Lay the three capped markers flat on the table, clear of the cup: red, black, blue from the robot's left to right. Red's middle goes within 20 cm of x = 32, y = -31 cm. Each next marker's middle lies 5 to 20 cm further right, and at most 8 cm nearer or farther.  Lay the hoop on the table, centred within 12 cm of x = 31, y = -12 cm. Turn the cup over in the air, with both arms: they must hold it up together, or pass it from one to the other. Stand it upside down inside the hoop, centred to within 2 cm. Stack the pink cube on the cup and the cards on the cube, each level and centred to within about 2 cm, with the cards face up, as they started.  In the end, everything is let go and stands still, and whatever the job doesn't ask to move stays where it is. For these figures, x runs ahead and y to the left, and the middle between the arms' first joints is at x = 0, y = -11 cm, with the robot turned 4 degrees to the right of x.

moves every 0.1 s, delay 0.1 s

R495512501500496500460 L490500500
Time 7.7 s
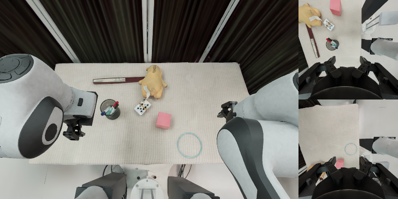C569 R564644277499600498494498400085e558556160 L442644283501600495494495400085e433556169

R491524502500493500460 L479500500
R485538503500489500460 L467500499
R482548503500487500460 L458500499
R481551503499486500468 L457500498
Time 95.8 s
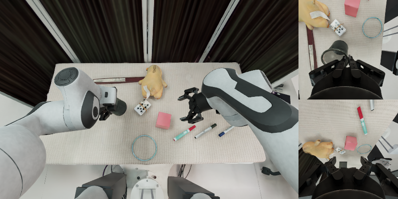C569 R531670304442582499503500400085e561549208 L454682304519598499502499400006e437548213

R472483504500502492500 L509497497501501487494
R471481507500502492500 L511496496501501486494
R467479509500502492500 L513495495500502484494
R473483508501502493500 L511496496500502487494
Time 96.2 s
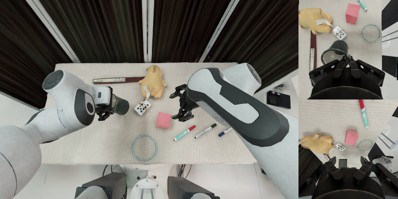C569 R521664305446584498503500400085e560548205 L456682304532595500503500400006e436548213

R471482509501502492500 L510496496500502486494
R470482510501502492500 L511495498500501485494
R466479511501502492500 L513495498500501483494
R473483510501502493500 L511496500500502487494
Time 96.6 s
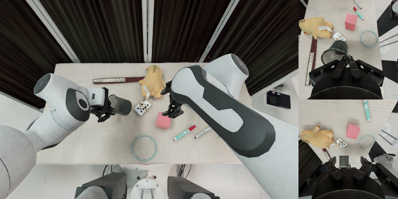C569 R510659307450586498503499400085e558548204 L458681303546589501503499400006e435548213

R471482511501502493500 L512496501500502484494
R470483512501503492500 L514496501500502481494
R475485511501503493500 L513497502500501482494
R477488511501502494500 L512498503500501480494
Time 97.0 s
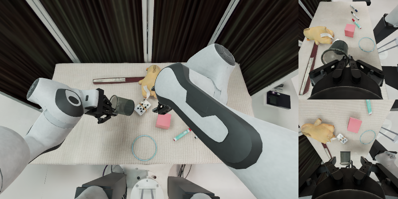C569 R501652309453588498503500400085e557548204 L461679301560580501502500400006e433549214

R482492510500502495500 L514498503500501477494
R490497510500502495500 L515498504500502474494
R495501508500502496500 L514498504500502473494
R499502506500502496500 L512499505500501472494
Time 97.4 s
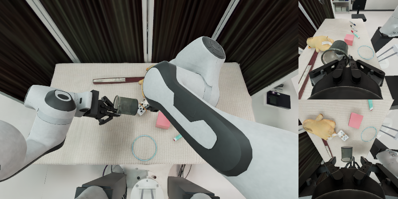C569 R496650310455589499503500400085e556548205 L466676300578563501502500400006e432550220

R500503505500502496500 L511499505500501472494
R500502505500502497500 L510500505500501471494
R500501505500502497500 L510501505500501471494
R500501504 L506503505500501480494
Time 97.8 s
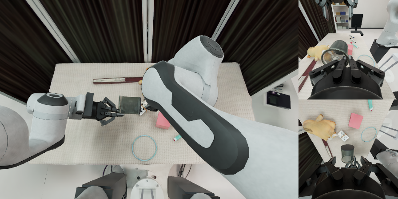C569 R496650311456590499502500400085e556549205 L470674300592538501501500400006e431553231

R500501504 L506504505500501481494
R500501503 L507502505500501482494
R501501502 L507499504500501481494
L506500503500501481494
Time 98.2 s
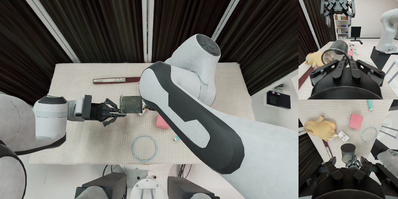C569 R496650311458591499502500400085e555549206 L473673300598521501501500400006e430557241

L506501502500501480494
L505503503500501485494
L504504503500501488494
L504504503499501490494
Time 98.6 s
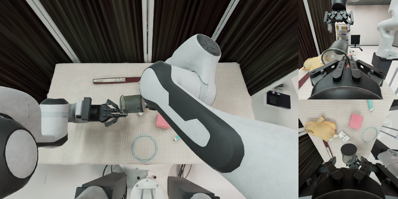C569 R496651312458591499501500400085e555549206 L474673300600506501501500400006e429561249

L503502503499501492494
L501501503499501495494
L500502502500501496494
L500501502
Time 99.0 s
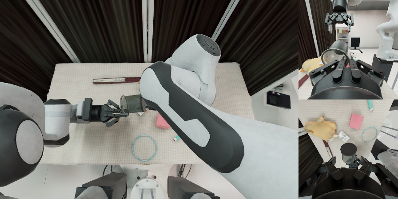C569 R496651312458591499501500400085e555549206 L475673300600502501501500400006e428564252

hold
L500502501
L500502501
hold
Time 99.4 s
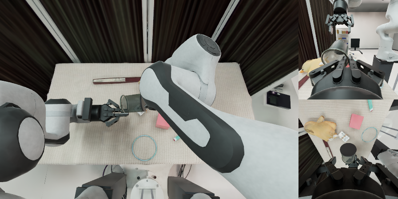C569 R496651312458591499501500400085e555549206 L475673301600499501501500400006e428565254

hold
hold
hold
hold
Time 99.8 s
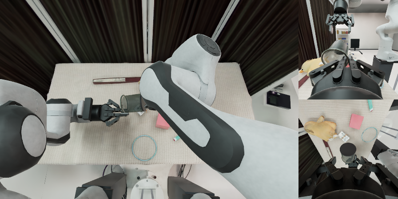C569 R496651312458591499501500400085e555549207 L475674301600499501501500400006e427566255

hold
R495505499
R490510500
R483518500
R476526500500500499500
R474531500
R474533501
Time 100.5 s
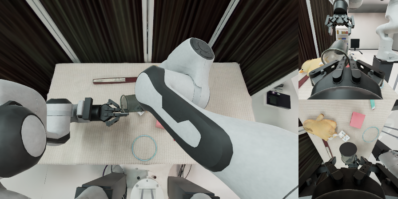C569 R492655312459591500503502400085e554549209 L475674301600499501501500400006e427566255

R480526501
R486523502498503501500
R490519502498503502500
R492515502498503502500
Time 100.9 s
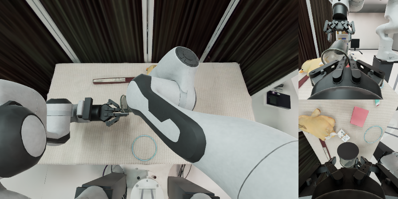C569 R489663312461592500504501400085e551550213 L475673301600499501501500400006e427566255

R493514501498502502500
R494513500499502502500
R494513500499502503500 L500500498
R494512499499502503500 L500501498
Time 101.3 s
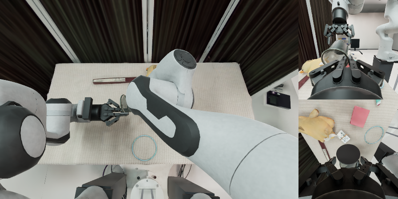C569 R489666312461592500502501400085e551551216 L475673301600499501501500400006e427565254

R495512499499501503500 L500501498
R496512499
R496510499
R496508500
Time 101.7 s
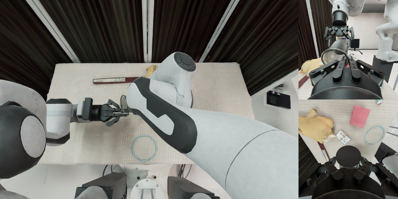C569 R490668312461592499502500400085e550551217 L475673301600499500500500400006e427565254

R495506500
R495504500
R495504500
R495504500
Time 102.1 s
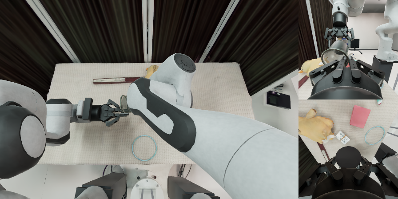C569 R489669312460592499502500400085e550551217 L475673301600499500500500400006e427565254

R496503500500501502485
R497503501500500501485
R498501501500500500487
R499501501500500500488
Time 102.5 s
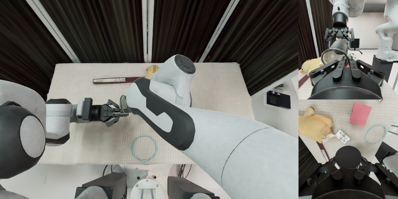C569 R489670311459591500502500400083e550551218 L474674301600499501501500400006e427565254

R499501501500500500488
hold
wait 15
L501499500
L501499500500500500528
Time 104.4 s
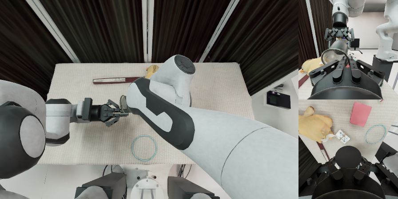C569 R489670312459591500502500400082e549552218 L474674301600500501501500400006e427565254

L501499500500500500528
L501499500500500500525
R501497500 L499504501499499502517
R502494499 L497506502499499502508
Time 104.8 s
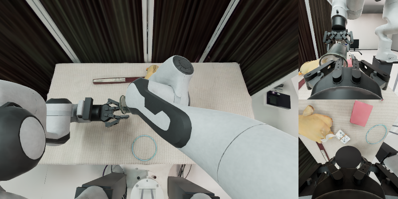C569 R488672312459591499502500400082e549552219 L476672300600498499499500400030e428565254

R502493499 L496507502
R502494498 L496507503
R503495497 L496506503
R503495496 L496505502
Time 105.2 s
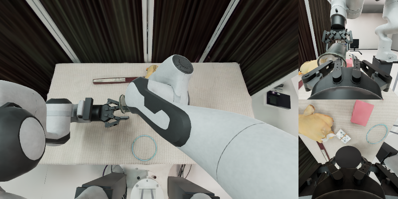C569 R488671313459591500502501400082e549552219 L475673300600499500500500400034e428565254

R503496496 L497503502
R503497495 L498502501
R503499495
R503501495 L490501501
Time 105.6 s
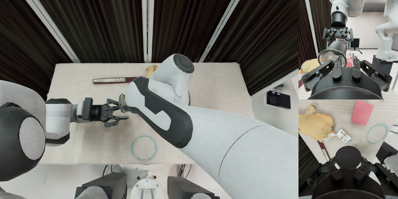C569 R488670313459591500502501400082e549552218 L475673300600500500500500400034e427565254

R502502496 L480501500
R501501498 L468501500499499501500
L458500498
L457500497497499505500
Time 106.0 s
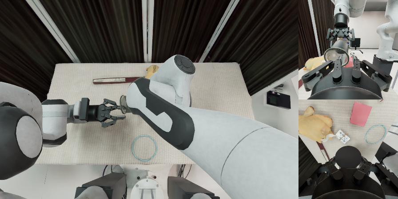C569 R488670311459591499502500400082e550552218 L468674301600502504504499400034e426565253

L460498496496499509500
L468497495493497514500
L476496495492496519500
R500502496498503497490 L481493493491494522500
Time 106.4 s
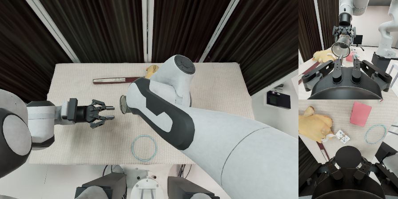C569 R488670311459591500502500400082e550551218 L456676302599514509510493401034e424562248

R501504492496505493490 L485491490491493524500
R502507485494509488490 L487490488490493525500
R503509480492510484490 L488490487490493525500
R503510476491512481490 L488490487490493524500
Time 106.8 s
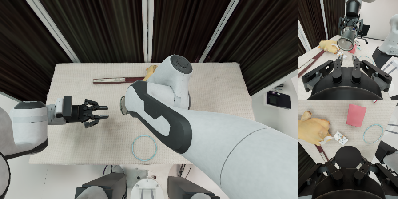C569 R489671308466594497494494400082e549551217 L449677302591539514521486403034e425554233

R504511474491513479490 L488491487491492524500
R504511474491514479490 L487493487491492524540
R504511474491514479490 L487494488491492525540
R504510476491514479490 L488494489490493525540
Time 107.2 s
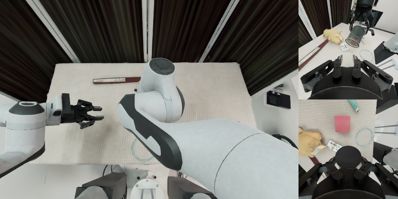C569 R490675299484598489478485404082e548551217 L443677300577561518535482408046e428549217

R503510478491514478490 L488495490490493525539
R502510480491514478490 L487495490491493525530
R500512482490514478490 L486496491491492525521
R499514483490514478490 L485497491491492525512
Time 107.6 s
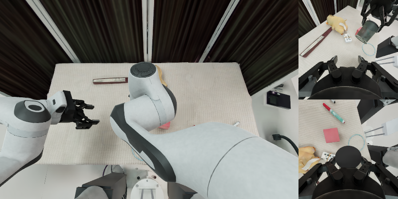C569 R493676291499598480462481409082e547552217 L439676299561578516546482413077e430548206

R498516484490514478490 L483497491491492525500
R498517485490514477490 L481497491491492525500
R498518485490513477490 L479498491490492525500
R498518486490513477490 L478498491490491525500
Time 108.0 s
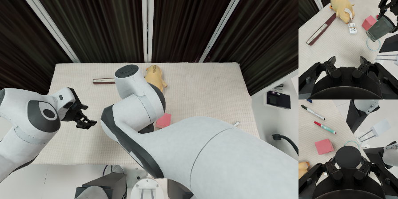C569 R494679281516592465443480421082e543554222 L433676298535593511560487421085e434548199

R497518486490513477490 L477499492490491526500
R498517486490513477490 L479499493491492524500
R498517486491513477490 L481499494492493522500
R497515493494508483490 L486499496495496515500
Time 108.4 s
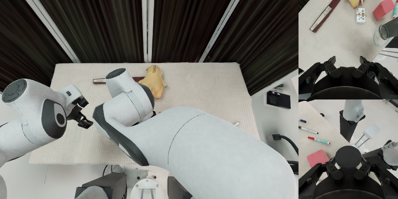C569 R495682273528583451428484433082e538558228 L428677296512599503569494428085e438548198

R497514494494507484490 L489498498497498511500
R497513495495507485490 L491497499498499508500
R497511494495507486490 L491497499498500507500
R496511498496505489490 L493497500498501505500
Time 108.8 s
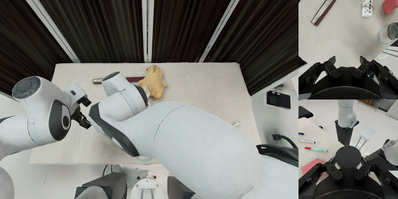C569 R496684269534575443420491440082e534561233 L426677295504600501572498431085e440548198

R496510498496504491490 L495496500499501504500
R495510499496504492490 L496496500499502503500
R495510497496505492490 L496497500499502503500
R494510497496505492490 L496497500499502503500
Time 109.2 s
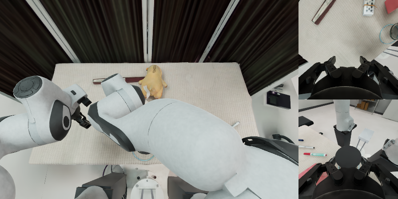C569 R497685267537570439417495444082e532564236 L425677295503600501573499431085e441548198

R493510496496505492490 L497497500499502502500
R493510497497505493490 L499497499
R493509499498504495490 L500498498
R493508502498502496490 L500499498
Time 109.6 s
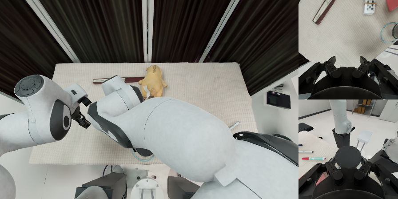C569 R497686265538566435415498448082e531565237 L424676296501600501572500430085e441548198

R493506503499501497490
R493506504
R493506504
R494506504
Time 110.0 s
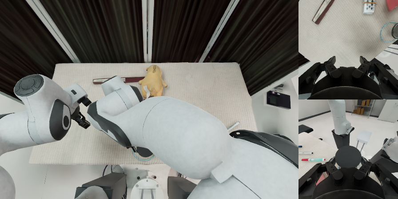C569 R496686265539565435415499448082e530566238 L424676295501600500571500430085e441548198

R495506503
R496505503
R498503502
hold
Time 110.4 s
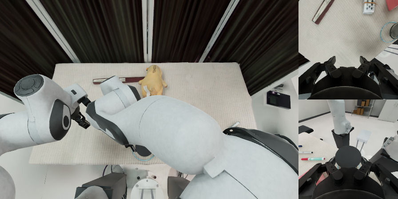C569 R495688266540564434414500448082e529568240 L424676295501600500571500430085e441548198

hold
R501498500
R501498499
R501498499
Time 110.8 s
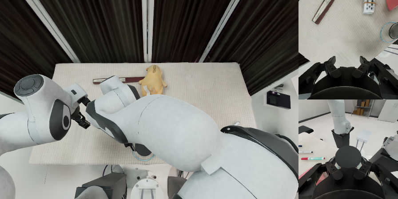C569 R495688266540564434414500448082e528569240 L424676295501600500571500430085e441548198

R501499499
R501499499
R501499499
R501499499
R501499499
R501505499
R501512499
R501520499
R501528499
R500530500500501500490
R500529500
R499522501
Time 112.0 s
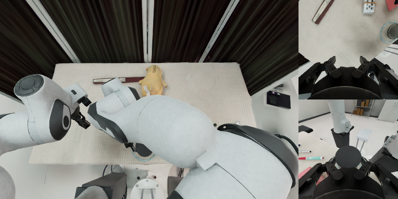C569 R495693265540563434414500449082e527570242 L424676295501600500571500430085e441548198

R499516502
R498511503
R497509504
R497508504502500501514
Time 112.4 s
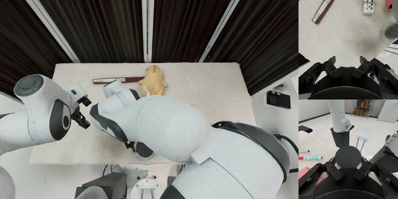C569 R496695265540563433414500449082e527571243 L424676295501600500571500430085e441548198

R497508504
R498507502
R499506501
R500505501
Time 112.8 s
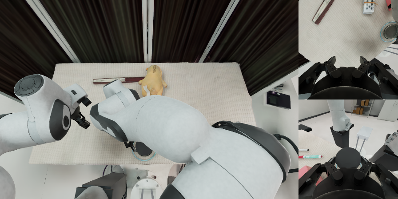C569 R495696266539564434414500449085e527572243 L424676295501600500571500430085e441548198

R500503500
hold
hold
hold
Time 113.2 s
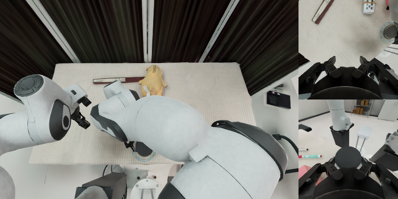C569 R495697266539564434414500449085e526572243 L424676295501600500571499430085e441548198

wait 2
R500498501
R499494502
R499491503
R497481506
R497471508
R496463510
R495458511
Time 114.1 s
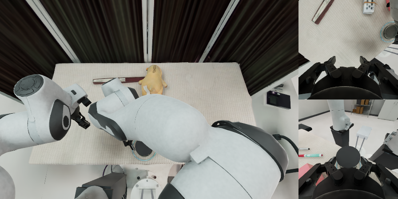C569 R493693268539565434414500449085e527571243 L424676295501600500571499430085e441548198

R497462509
R498469506
R501479502
R503487499
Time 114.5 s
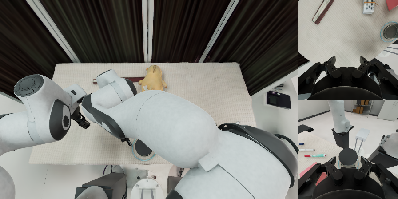C569 R491684271538566435414500449085e528570241 L424676295501600500571499430085e441548198

R504492498
R504494497
R504494497
R503495498
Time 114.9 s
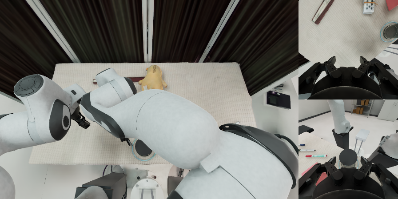C569 R491683271539565435414500449085e528570241 L424676295501600500571499430085e441548198

R502496499
R501497500
R501497500
hold
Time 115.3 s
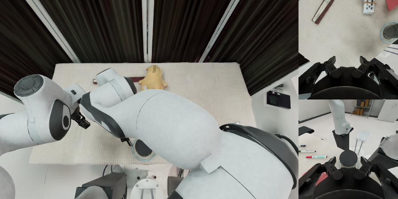C569 R492682271539564434414500449085e528569241 L424676295501600500571499430085e441548198

hold
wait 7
R502502501499496502500
R504502503499492504500
R507503506498486507500
